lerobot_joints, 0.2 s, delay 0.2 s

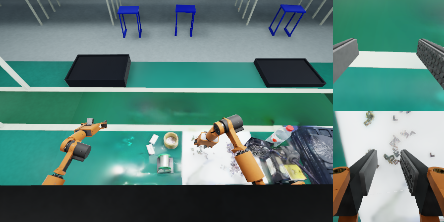R joints 118 -87 -112 -77 9 91 31, 430 -199 78, 21 0 -98, -19 -98 -5, 31. L joints -81 -88 104 -100 16 44 -21, 562 396 126, 75 0 -66, 1 -100 1, 72. Torso joints 56. Base. Camera 59 0 925, 59 0 -81, 0 -100 0
{"right_j1.pos": 118.3, "right_j2.pos": -86.5, "right_j3.pos": -111.8, "right_j4.pos": -77.0, "right_j5.pos": 9.3, "right_j6.pos": 90.8, "right_j7.pos": 31.4, "right_grip.pos": 43, "left_j1.pos": -80.6, "left_j2.pos": -88.3, "left_j3.pos": 103.8, "left_j4.pos": -100.4, "left_j5.pos": 16.0, "left_j6.pos": 44.0, "left_j7.pos": -21.0, "left_grip.pos": 100, "t1.pos": 56.0, "forward.pos": 0.0, "left.pos": 0.0, "turn_left.pos": 0.0}

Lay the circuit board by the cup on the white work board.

{"right_j1.pos": 114.4, "right_j2.pos": -79.8, "right_j3.pos": -101.7, "right_j4.pos": -80.0, "right_j5.pos": 12.2, "right_j6.pos": 95.7, "right_j7.pos": 37.1, "right_grip.pos": 45, "left_j1.pos": -80.6, "left_j2.pos": -88.3, "left_j3.pos": 103.8, "left_j4.pos": -100.4, "left_j5.pos": 16.0, "left_j6.pos": 44.0, "left_j7.pos": -21.0, "left_grip.pos": 100, "t1.pos": 56.0, "forward.pos": -0.1, "left.pos": -0.2, "turn_left.pos": 0.0}
